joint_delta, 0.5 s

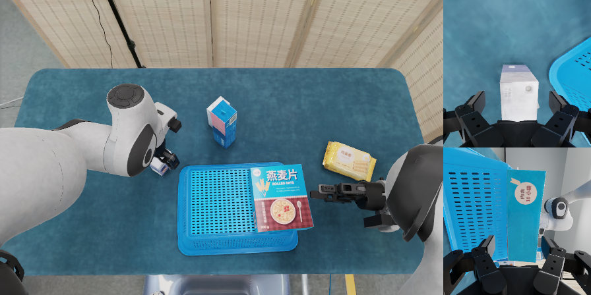R joints -7 40 -34 -128 65 65 49, 367 -290 124, 10 99 -3, -2 3 100, 63. L joints -12 16 1 -136 0 150 -23, 488 156 68, -3 1 -100, -55 -83 1, 85. Camera 209 -27 830, 38 0 -92, -1 -100 0

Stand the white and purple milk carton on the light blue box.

R493511500514466474498501 L499492501492499506494496
